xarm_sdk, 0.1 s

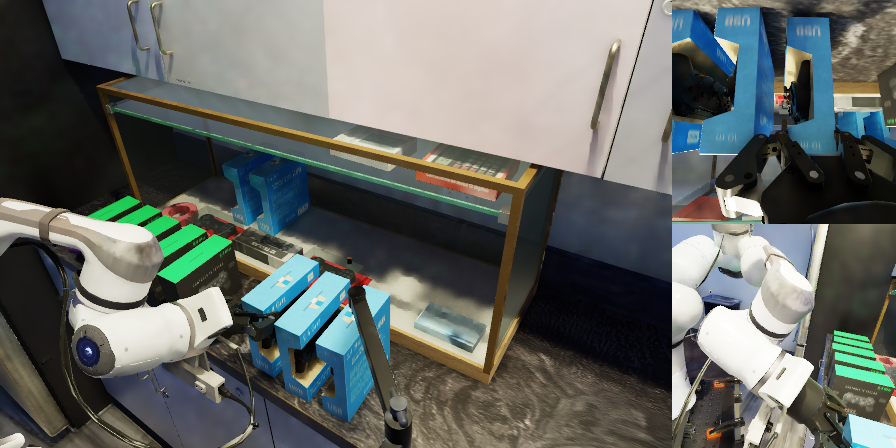R 404 -335 155, 74 -44 -51, 52 86 0, 55. Camera -252 -552 793, 83 8 -56, 6 -100 -6
arm.set_servo_cartesian([403.7, -335.4, 155.3, 179.5, 59.4, 148.5])
arm.set_gripper_position(527)

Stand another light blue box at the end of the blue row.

arm.set_servo_cartesian([408.8, -339.3, 165.5, 179.9, 60.9, 148.9])
arm.set_gripper_position(153)
